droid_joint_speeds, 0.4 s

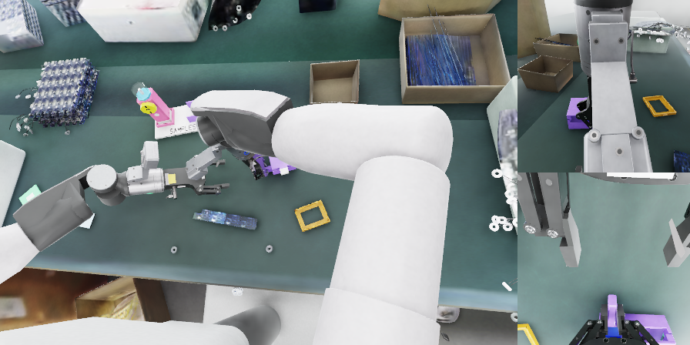R joints 83 16 -115 -79 19 48 57, 415 -67 22, 4 -15 -99, 97 26 0, 10. L joints -28 50 66 -89 -38 -6 -33, 389 33 56, 24 -88 -41, -97 -26 0, 58. Camera 152 -204 737, 33 19 -92, 6 -98 -18

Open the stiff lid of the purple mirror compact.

[0.00, 0.00, 0.00, 0.00, 0.00, 0.00, 0.00, 0.63, 0.00, 0.00, 0.00, 0.00, 0.00, 0.00, 0.00, 0.18]
